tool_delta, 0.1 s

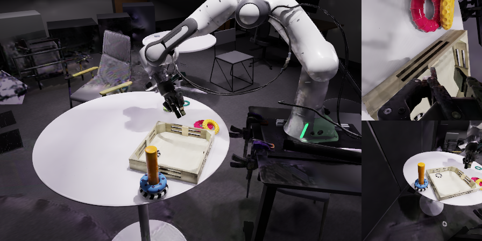R -1 636 1079, 49 75 -44, 55 -66 -51, 35. Camera 741, 0 53 85, 100 0 0

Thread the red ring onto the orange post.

R569491488498505493499
